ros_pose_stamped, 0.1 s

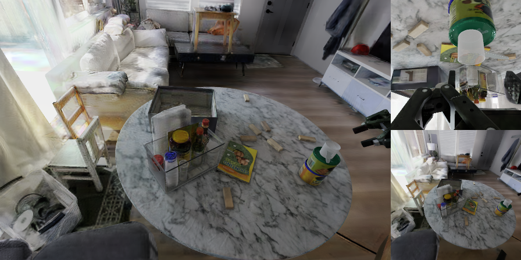R 391 -236 233, 57 40 -72, -57 82 0, 65. Camera 396 480 596, 56 -53 -63, -64 -77 7
pose: {position: {x: 0.3907, y: -0.2361, z: 0.2333}, orientation: {x: -0.278, y: 0.885, z: 0.114, w: 0.357}}
gripper: {position: 0.0646}

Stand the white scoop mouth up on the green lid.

finished: true
